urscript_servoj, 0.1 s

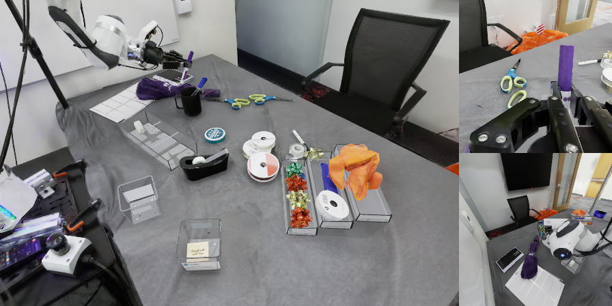R joints 19 36 15 -108 -99 108 -42, 683 178 221, 73 -61 -30, -64 -77 1, 15. Camera 267 -737 620, 40 64 -66, 82 -57 -7
servoj([0.3302, 0.6201, 0.2578, -1.8824, -1.7339, 1.8856, -0.7415])
rq_move(212)

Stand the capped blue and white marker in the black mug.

servoj([0.4206, 0.7889, 0.1944, -1.7769, -1.8872, 1.7565, -0.6325])
rq_move(254)
